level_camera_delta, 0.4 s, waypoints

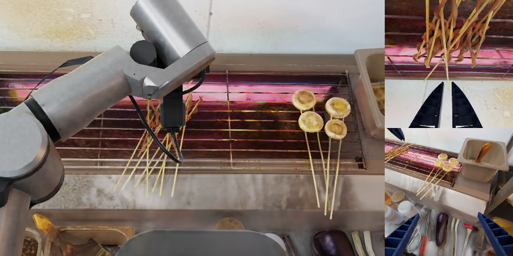R 405 753 229, -33 59 74, 91 1 40, 102. L -10 818 547, -3 92 38, -100 0 -8, 13. Camera 1043, 3 88 47, 100 -4 0

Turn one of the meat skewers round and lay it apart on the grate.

L501525501500500500499
